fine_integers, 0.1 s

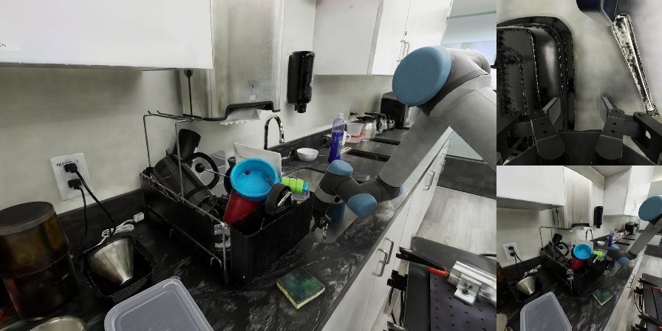R 680 -102 32, 36 0 -93, -93 0 -36, 50. Camera 282 675 588, 64 -68 -34, -73 -69 0
67980,-10151,3227,-20195,20210,-3777,4995

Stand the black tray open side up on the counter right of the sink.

68108,-10691,3221,-20164,20224,-3760,5000
